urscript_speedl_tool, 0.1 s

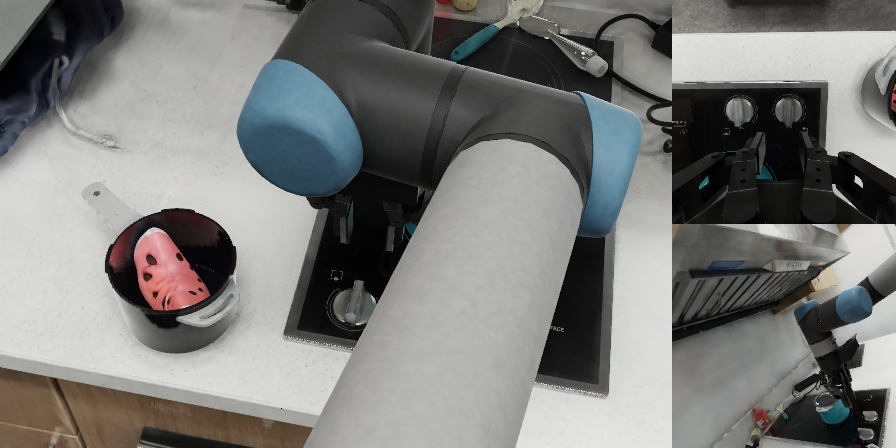R 32 655 513, 1 100 0, -98 1 21, 31. Camera 777, 0 79 62, 100 0 0

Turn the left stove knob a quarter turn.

speedl(in_tool([0.016, 0.025, 0.119, 0.00, 0.00, 0.00]), a=5)
rq_move(160)
